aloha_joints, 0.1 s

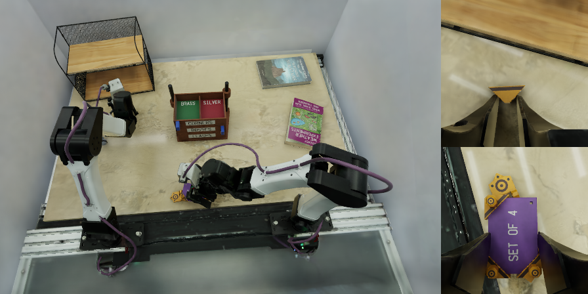R joints 69 84 32 14 -5 -5, 118 31 52, 20 74 -64, 97 -26 0, 60. L joints -6 122 58 36 -28 -14, 510 318 19, 82 38 -43, 42 -91 0, 24. Camera -166 -35 902, 47 -3 -88, -8 -100 -1
[-0.111, 2.133, 1.012, 0.632, -0.492, -0.244, 0.27, 1.199, 1.469, 0.550, 0.238, -0.079, -0.082, 0.67]

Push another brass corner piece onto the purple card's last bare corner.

[-0.107, 2.124, 1.032, 0.593, -0.485, -0.242, 0.27, 1.199, 1.469, 0.550, 0.238, -0.079, -0.082, 0.21]
